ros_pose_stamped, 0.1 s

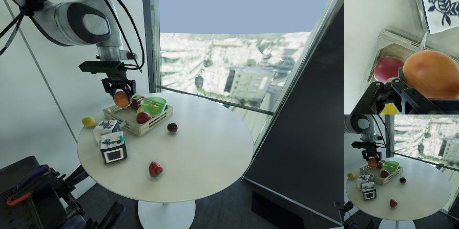R 521 94 157, 3 -1 -100, -38 92 -2, 69. Camera 240 -365 377, 72 48 -50, 57 -82 3
pose: {position: {x: 0.5214, y: 0.0943, z: 0.1567}, orientation: {x: -0.196, y: 0.980, z: -0.008, w: 0.015}}
gripper: {position: 0.0693}

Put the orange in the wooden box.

pose: {position: {x: 0.5557, y: 0.1285, z: 0.1376}, orientation: {x: -0.187, y: 0.982, z: -0.001, w: -0.001}}
gripper: {position: 0.0289}
